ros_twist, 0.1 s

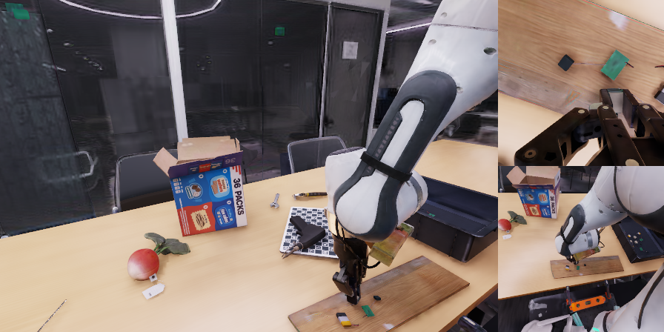R 371 62 31, -18 -4 -98, -25 97 0, 18. Camera 106 480 506, 83 -46 -32, -49 -87 -2

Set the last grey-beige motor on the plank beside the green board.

twist: {linear: {x: 0.000, y: 0.000, z: 0.000}, angular: {x: 0.00, y: 0.00, z: 0.00}}
gripper: {position: 0.000}
